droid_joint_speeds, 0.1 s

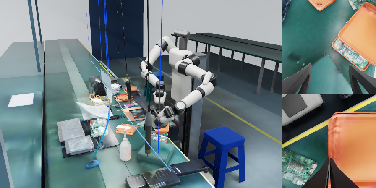R joints -48 -14 -90 -83 -35 32 -78, 274 237 91, 0 1 -100, 46 89 1, 2. L joints 14 87 9 -95 32 -16 -75, 385 397 134, 11 -63 -77, -98 -18 0, 55. Camera 917 1635 848, -32 -88 -34, -94 34 0

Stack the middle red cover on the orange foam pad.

[-0.26, 0.90, -0.19, -1.12, 0.05, 0.41, 0.18, 1.00, 0.00, 0.00, 0.00, 0.00, 0.00, 0.00, 0.00, 0.38]
